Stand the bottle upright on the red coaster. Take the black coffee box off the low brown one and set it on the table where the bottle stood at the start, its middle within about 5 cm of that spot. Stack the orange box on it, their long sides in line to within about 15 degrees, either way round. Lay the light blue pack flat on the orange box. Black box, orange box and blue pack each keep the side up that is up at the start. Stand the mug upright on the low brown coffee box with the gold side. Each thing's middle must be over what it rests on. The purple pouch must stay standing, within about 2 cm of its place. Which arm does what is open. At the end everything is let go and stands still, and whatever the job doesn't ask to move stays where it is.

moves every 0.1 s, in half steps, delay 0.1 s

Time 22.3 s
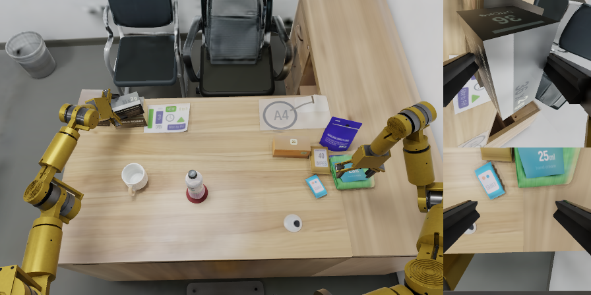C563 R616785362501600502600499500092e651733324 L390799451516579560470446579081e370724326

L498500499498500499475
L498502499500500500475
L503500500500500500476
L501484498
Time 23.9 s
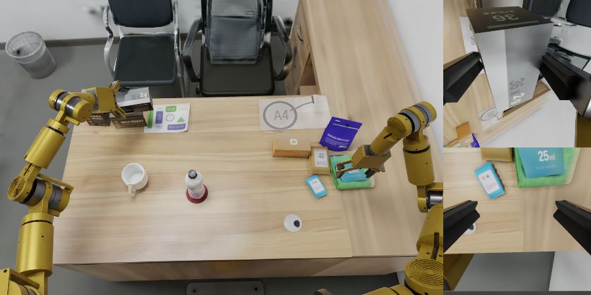C563 R616785362501600502600499500092e651733324 L407775442526579555484447583072e364716327

L514506499499502502490e509500502
L553526493497506500490e530506507
L608548484494510500490e558516512
L657574466490516502490e586522516
L698588445490520502490e609526511
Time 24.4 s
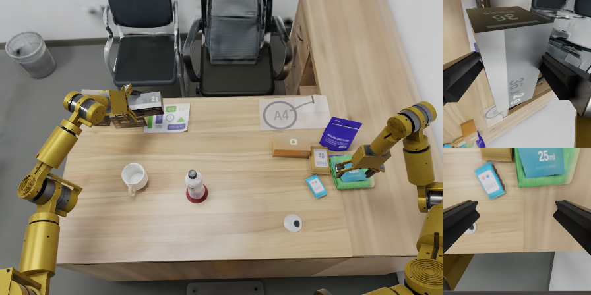C563 R616785362501600502600499500092e651733324 L422781439529581551489449586072e372718328

L726598422489524501490e625532501
L744602395487528502490e641534491
L753594371490528502490e648532476
L750584353492528501490e644530462
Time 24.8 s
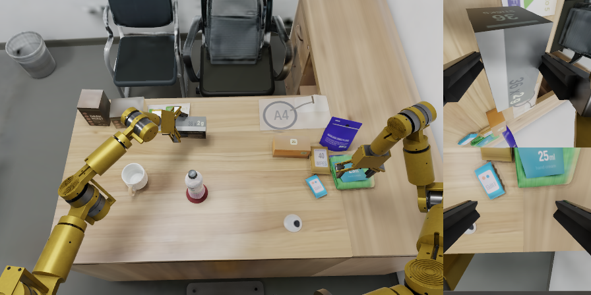C563 R616785362501600502600499500092e651733324 L468801422535585540504456590071e398724327

L735572340492528501490e639524450
L713556335493526499490e628518441
L687540341494522498490e607514439
L650526360497518497490e588510443
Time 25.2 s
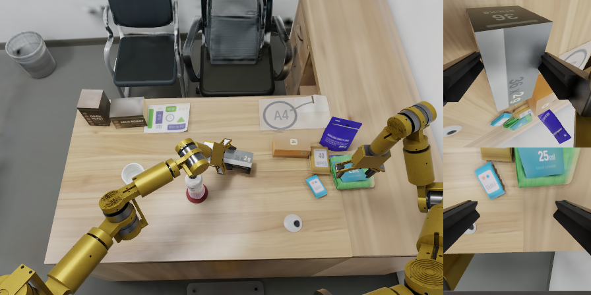C563 R616785362501600502600499500092e651733324 L514815391541587528521461590071e425729318

L610514391497516497490e562506455
L567508431497510497490e539500470
L525500474e512502489
L506500492
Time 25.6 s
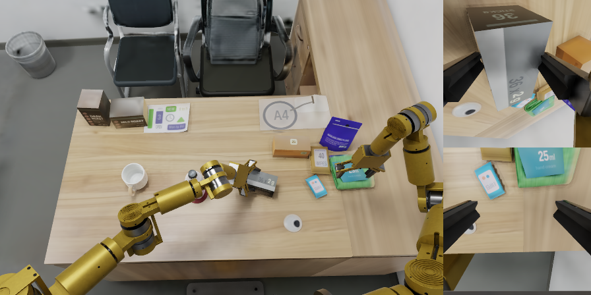C563 R616785362501600502600499500092e651733324 L534818372545586523527462589071e437730310

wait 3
L500502500
L500504500
L500504500
L500504500
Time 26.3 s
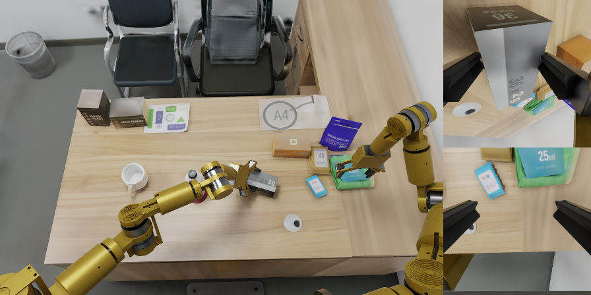C563 R616785362501600502600499500092e651733324 L534819372545586523527462588071e437730309

L500504500
L501504498e498490506
L500506500e498488509
L494504508
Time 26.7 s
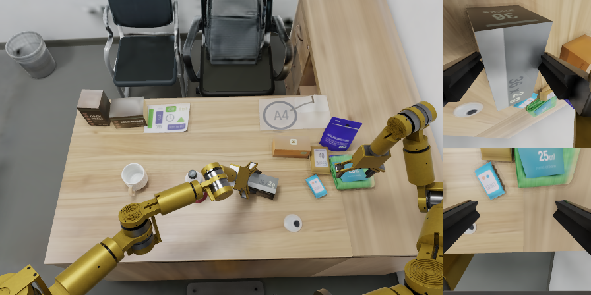C563 R616785362501600502600499500092e651733324 L534820371545587522527463589071e437730309

L496504505
hold
L500504500
L500504500
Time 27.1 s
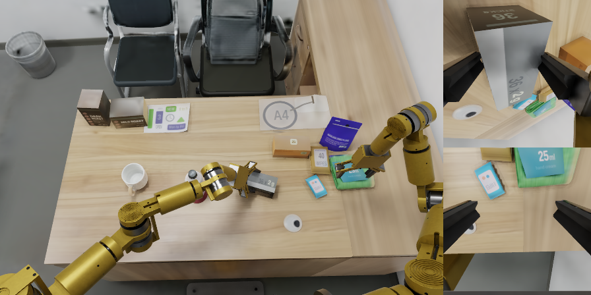C563 R616785362501600502600499500092e651733324 L534821372545586523527462588071e437729310

L501504498
L503506500
L500500500
L500500500
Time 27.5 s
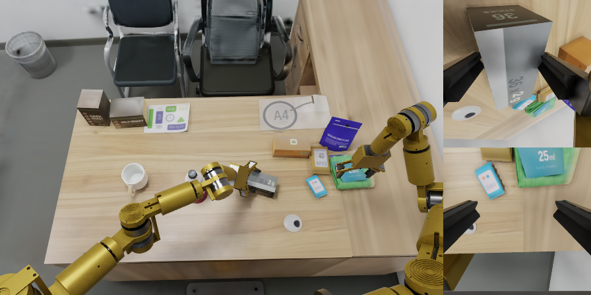C563 R616785362501600502600499500092e651733324 L534821372545586523527462588071e438729309

hold
hold
hold
hold
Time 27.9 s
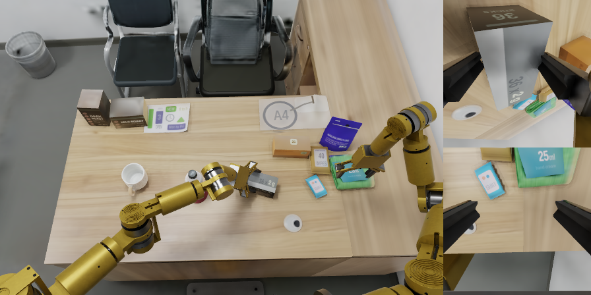C563 R616785362501600502600499500092e651733324 L534821372545586523528462588071e438729309

L500500500500500500522
L500500500500500500522
L500500500500500500518
L500498500500500500505
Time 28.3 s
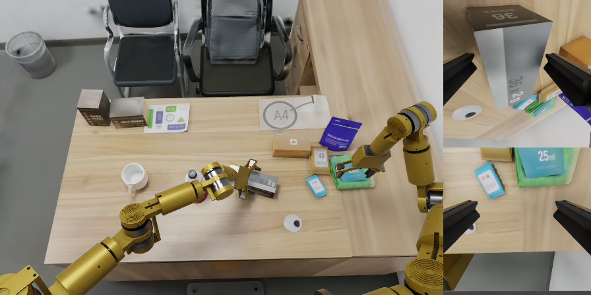C563 R616785362501600502600499500092e651733324 L534821372545586523528462588088e438729310

L500482497
L497466495e466484534
L495446493e457470545
L488430498
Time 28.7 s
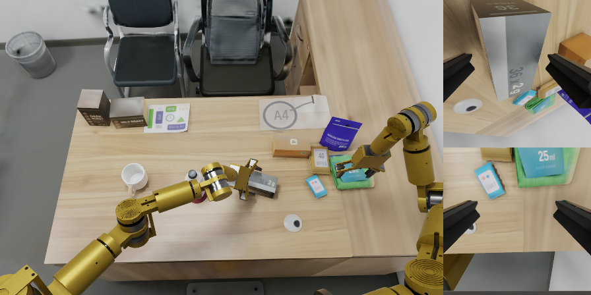C563 R616785362501600502600499500092e651733324 L535816370545586522527463589090e434727313

L485412496503506500500
L482402493501512498500
L474398499501512498500
L469398503503510500500
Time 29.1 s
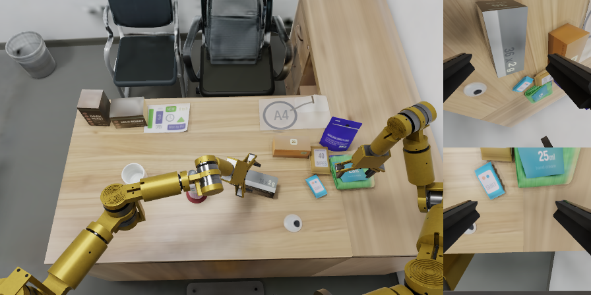C563 R616785362501600502600499500092e651733324 L531799368546587520532463587090e425719321

L463400503503510500500
L462402505501510498500
L457404508501508498500
L454404508501510498500
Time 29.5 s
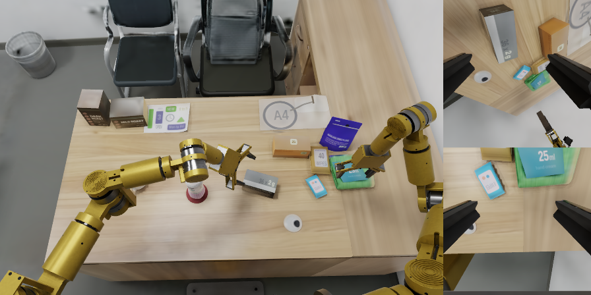C563 R616785362501600502600499500092e651733324 L523779367547587517539463584090e417709327

L454406508501510498500e460442516
L453406510500508500500e463442513
L448406511502510501500
L451406508501510498500
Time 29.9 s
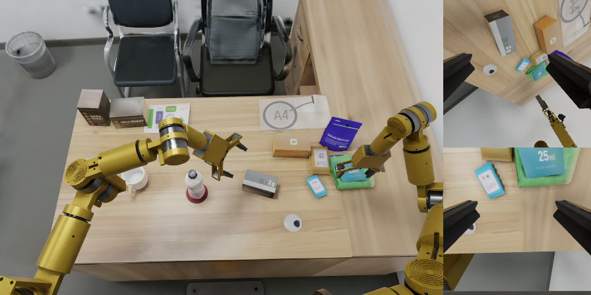C563 R616785362501600502600499500092e651733324 L513760367548587512547463580090e409698330

L454418511501508498500
L460430510501506498500
L479460506
L496488505
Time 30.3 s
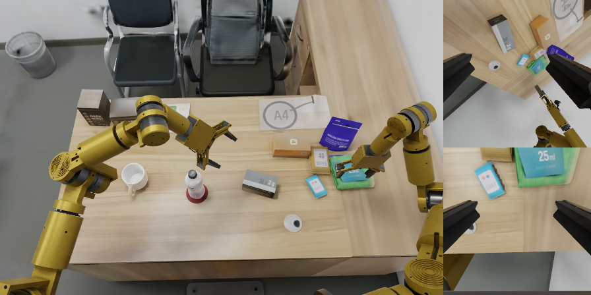C563 R616785362501600502600499500092e651733324 L504745368549587510552462577090e403690331

hold
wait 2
L484516507503498505500e496504502
L441564529509496521500e490516502
L386618551518494541500e483530504
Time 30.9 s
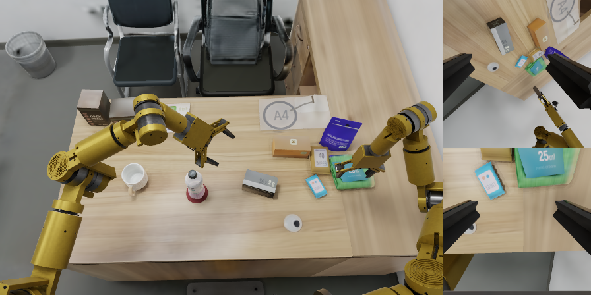C563 R616785362501600502600499500092e651733324 L501747370546588512552462577090e402691331

L334654564526494556500e475546505
L298666562528498566500e465558504
L279660551529500571500e463564503
L283638534528506569500e462568499
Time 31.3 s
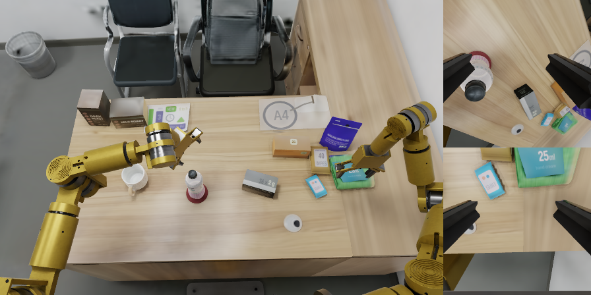C563 R616785362501600502600499500092e651733324 L464778384505595532564472572090e397700332

L304616512524514565500e459568496
L335594497520516556500e464564493
L374574485515518544500e468554491
L412554478508516531500e472542492
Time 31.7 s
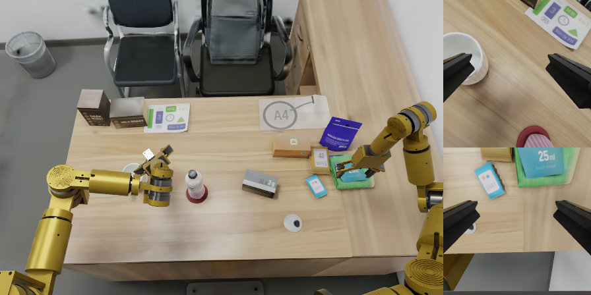C563 R616785362501600502600499500092e651733324 L426800388469580551579492561090e390713331

L450532481503510518500e484526494
L481514492499504507500e494510498
L497504497
hold
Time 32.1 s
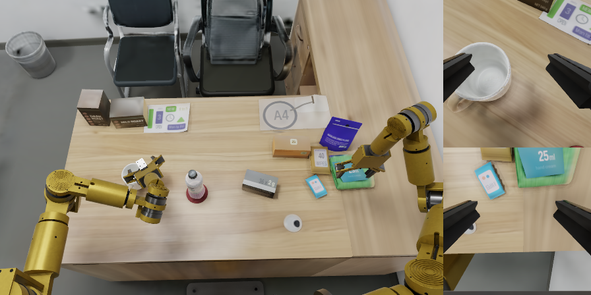C563 R616785362501600502600499500092e651733324 L416805385463575555583500556090e387718330

hold
hold
L497510497502500501460
L494520495503500500460
L495526496500500500460
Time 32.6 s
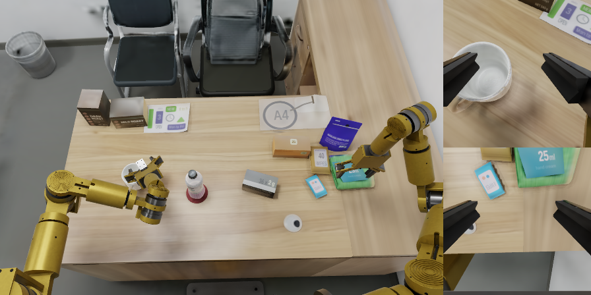C563 R616785362501600502600499500092e651733324 L416806385463574556583499556071e387719330

L497526497499500502479
L498524499
L500526497
L498518499
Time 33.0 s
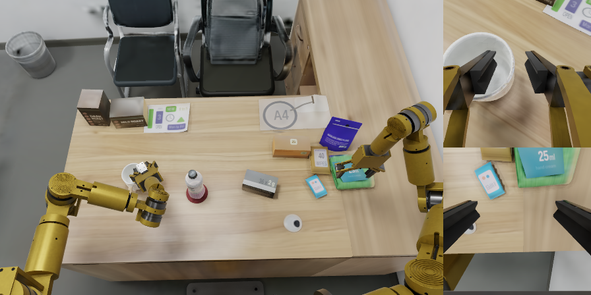C563 R616785362501600502600499500092e651733324 L415812384463574556583500556039e386722329

L498510499
L500508500500500500486
L500512500500500500486
L500510500500500500480
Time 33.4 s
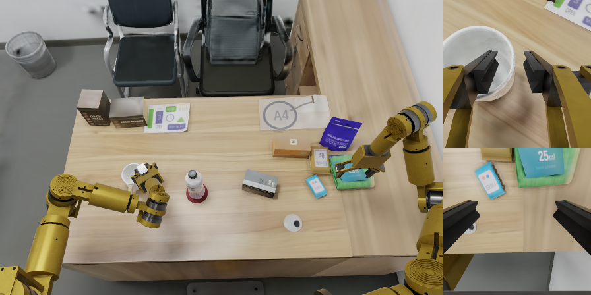C563 R616785362501600502600499500092e651733324 L415814384462574556583500556031e387723329

L501508498500500500489
L501504498500500500479
L500500500500500500485
L500500500501500498490
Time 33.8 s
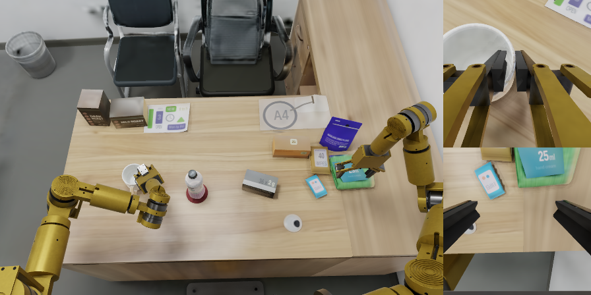C563 R616785362501600502600499500092e651733324 L415815384462574556583500556011e387724329

L500500500501500498490
L500502500500500500490
L500484500
L500464500
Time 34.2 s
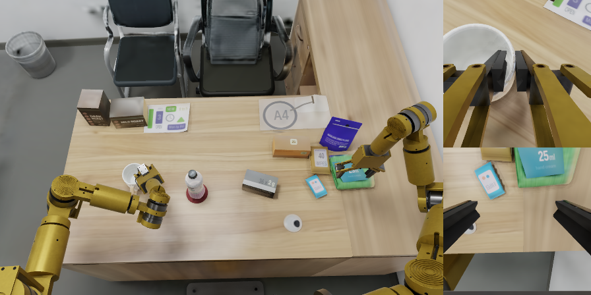C563 R616785362501600502600499500092e651733324 L415815384463574556583500556011e387723329

L502444507500504500490
L500428516500506500490
L497414531501508498490
L494408545501510498490
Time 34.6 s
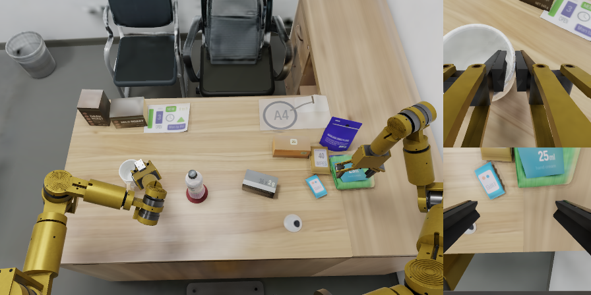C563 R616785362501600502600499500092e651733324 L415804385464574556585501553011e384717330

L489408556503508497490
L488410561504506498490
L486414566503506500490
L487418571501508498490
